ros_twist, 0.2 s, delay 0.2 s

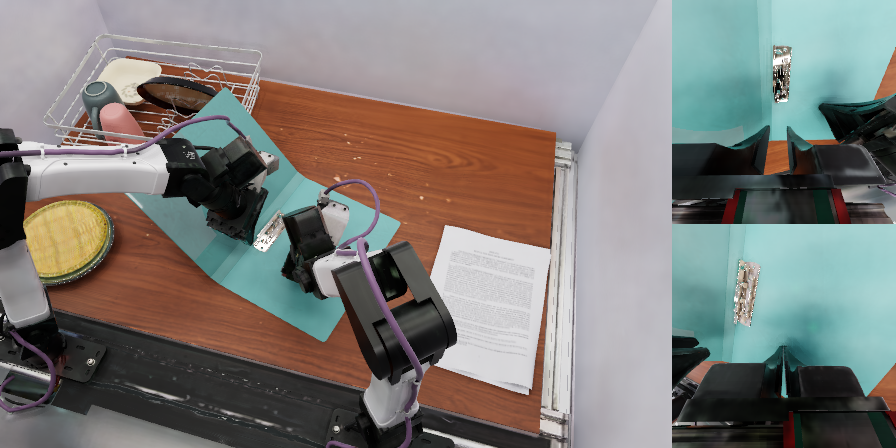R 271 -67 19, 57 35 -75, 5 -92 -39, 0. L 280 35 81, 39 -15 -91, -23 -97 6, 26. Camera -241 -282 945, 56 15 -82, 26 -97 0

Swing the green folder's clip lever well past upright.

right_twist: {linear: {x: 0.000, y: 0.000, z: 0.000}, angular: {x: 0.00, y: 0.00, z: 0.00}}
right_gripper: {position: 0.000}
left_twist: {linear: {x: 0.017, y: -0.014, z: -0.018}, angular: {x: 0.07, y: 0.01, z: -0.02}}
left_gripper: {position: 0.025}
